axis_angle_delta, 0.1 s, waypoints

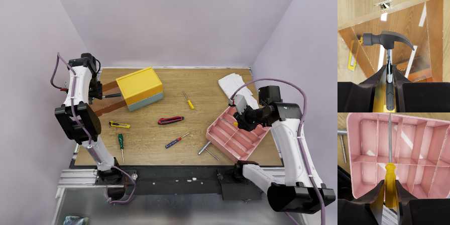R 201 -292 198, 37 28 -89, 76 -63 12, 17. L 378 412 174, 5 37 -93, 98 18 13, 8. Camera -111 44 854, 50 -1 -87, -1 -100 0

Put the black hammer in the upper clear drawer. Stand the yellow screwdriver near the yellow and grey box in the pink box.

right position: -2.6 -4.5 0.3; rotation: -1.00 -0.06 -0.01 6.3; gripper: 0.0
left position: 0.5 0.1 -1.8; rotation: 0.12 -0.94 0.32 1.8; gripper: 0.0
